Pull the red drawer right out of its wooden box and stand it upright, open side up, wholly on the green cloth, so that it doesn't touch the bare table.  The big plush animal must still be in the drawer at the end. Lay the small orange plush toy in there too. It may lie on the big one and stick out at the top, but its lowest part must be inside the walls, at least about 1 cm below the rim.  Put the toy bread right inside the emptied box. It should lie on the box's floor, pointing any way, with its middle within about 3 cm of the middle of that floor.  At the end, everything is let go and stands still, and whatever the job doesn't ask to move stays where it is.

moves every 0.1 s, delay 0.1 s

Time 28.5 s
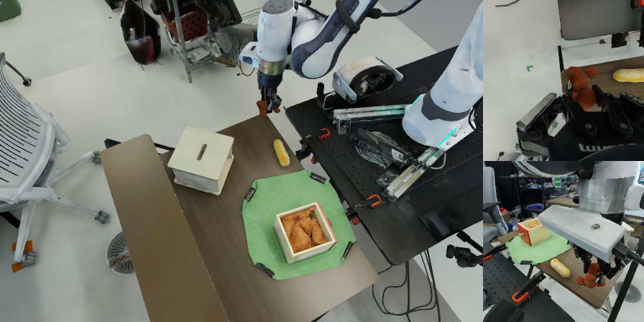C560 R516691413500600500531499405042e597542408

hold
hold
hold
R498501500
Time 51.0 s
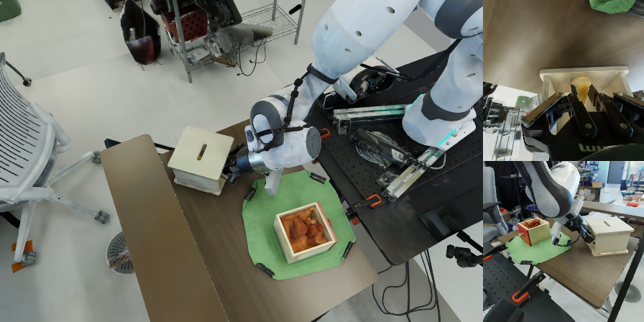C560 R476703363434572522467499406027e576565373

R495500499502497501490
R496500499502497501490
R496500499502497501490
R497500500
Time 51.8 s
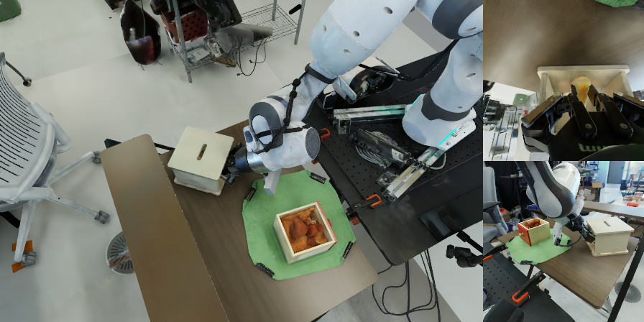C560 R475703363433571521470500405027e576565374

hold
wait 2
R501500500500501500514
R501500500500501500513
R501500500500501500513
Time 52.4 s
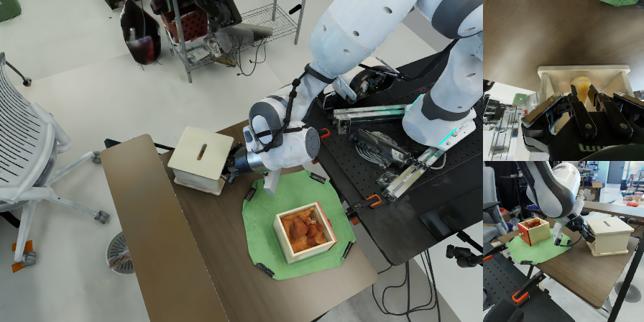C560 R475703363433571521470500405033e576565374

R501500500500501500507
R500498499
R500498499
R500498499
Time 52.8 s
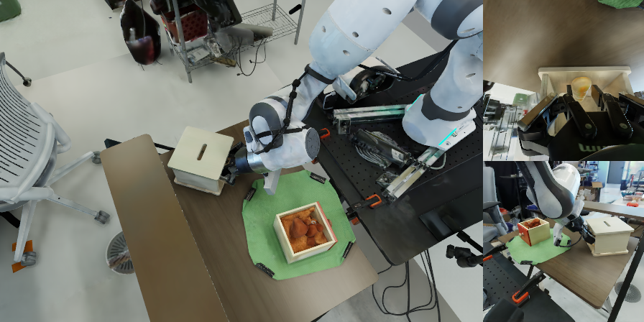C560 R475704363433571522469500405040e576565374

R500498499
R500498499
R500498499
R500498500
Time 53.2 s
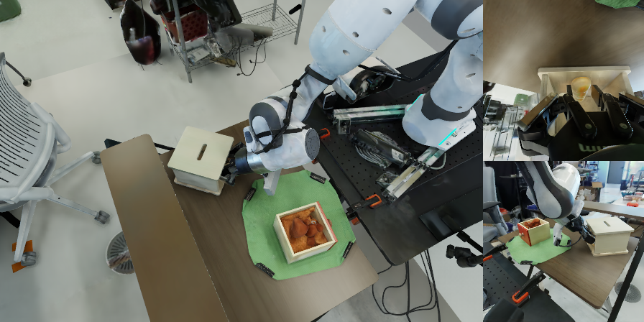C560 R475703363433571522469500405040e576565374

R510493496499499498500
R521489493498499495500
R534481489497499492500
R544474488497499490500
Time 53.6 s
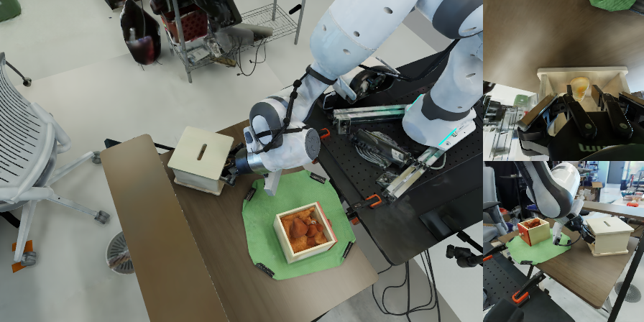C560 R478702361436574521469500405040e578562374

R550462488496500487514
R553454490495500484514
R549451493495499484512
R545452496495499486500
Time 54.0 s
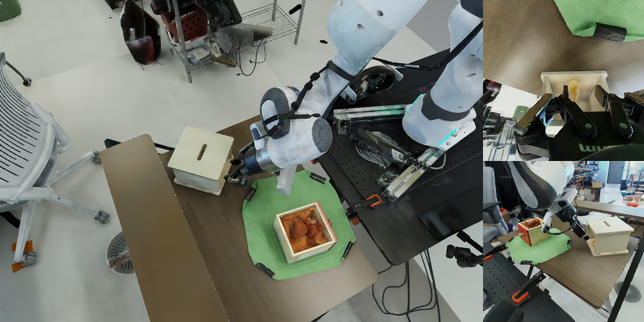C560 R489692356448583518468501405055e585553376

R538461499496499489500
R532471501496499491500
R524482502497499494500
R517490503498499497500
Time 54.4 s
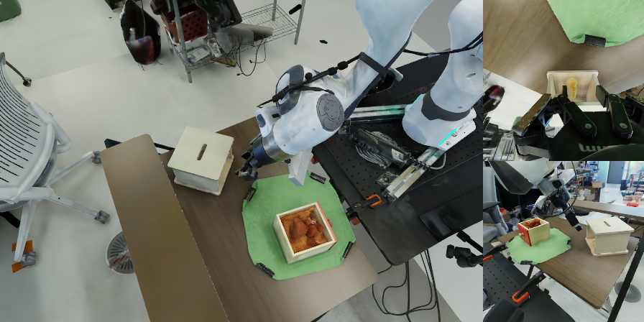C560 R496684355455588516469501405055e592546379

R512495504
R509497503
R507497502
R505496502
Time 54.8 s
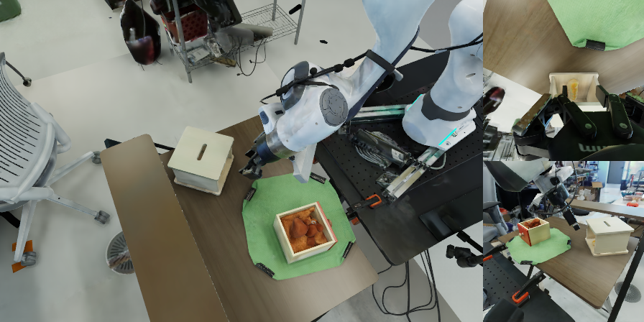C560 R497684355455588515469501405055e594545380

R504496502
R503496501
R502498501
hold
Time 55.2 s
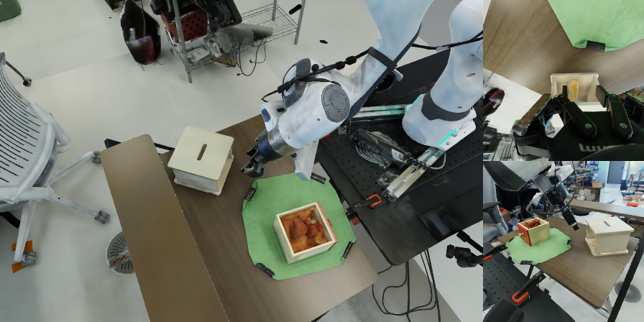C560 R498683356455588514469500405055e595544381

hold
hold
hold
hold
hold
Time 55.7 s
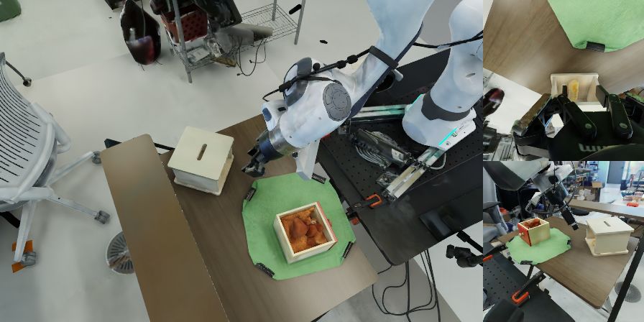C560 R498682356455588514469500405055e595544381

hold
hold
hold
hold
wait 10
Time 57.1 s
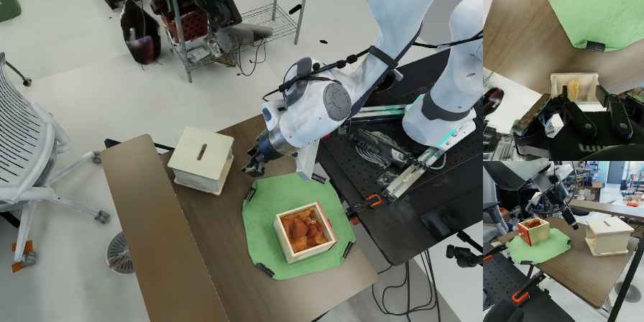C560 R498682356455588514470500405055e595544381

done
